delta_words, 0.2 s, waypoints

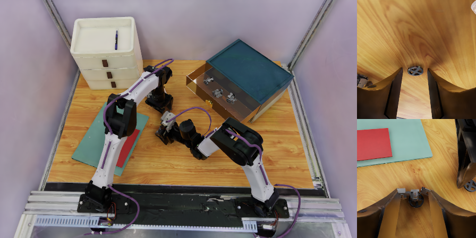R -94 930 489, -83 24 51, 51 -6 86, 45. L -68 943 597, 0 100 1, 53 -1 85, 37. Camera 957, -1 86 51, 100 1 0

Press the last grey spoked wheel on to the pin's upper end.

R right 0 close 6 L up 1 close 13
